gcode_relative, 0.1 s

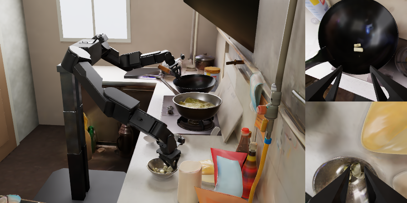R 519 -467 36, 18 19 -97, 75 -66 1, 34. L 517 500 226, 51 18 -84, 32 -95 -1, 68. Camera 567 -1764 830, -10 93 -34, 99 11 0

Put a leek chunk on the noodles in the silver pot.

T1 G91 G1 X0.5 Y0.4 Z-1.8 A0.0 B0.0 C0.0 S35.2
T2 G91 G1 X0.0 Y0.0 Z0.0 A0.0 B0.0 C0.0 S69.0
